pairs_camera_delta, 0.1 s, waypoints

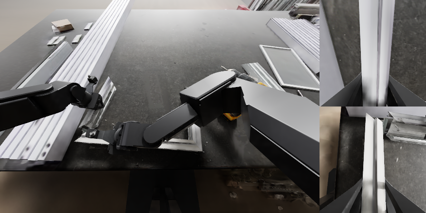R -175 134 409, -59 31 75, 7 -90 43, 37. L -303 -5 501, 4 29 96, 99 15 -8, 36. Base. Camera 481, 0 -50 -87

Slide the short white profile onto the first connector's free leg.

R: position x=+2 y=+2 z=+2 rotation rx=-0.2 ry=+0.1 rz=-0.3 grip=-9 | L: position x=+8 y=+11 z=-6 rotation rx=-0.1 ry=+0.1 rz=+0.8 grip=-10 | base forward=+0 left=+0 turn_left=+0.0
